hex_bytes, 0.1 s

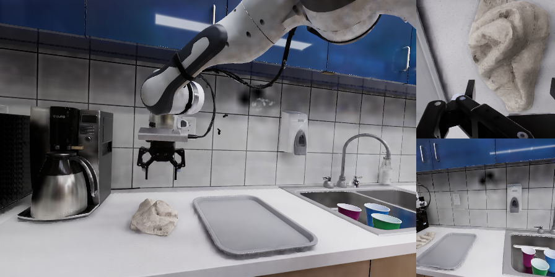R -146 171 661, -2 99 11, -99 0 -16, 87. Camera 311, 0 4 100, 100 -5 0

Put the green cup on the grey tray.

71363A86F8407D57D4000
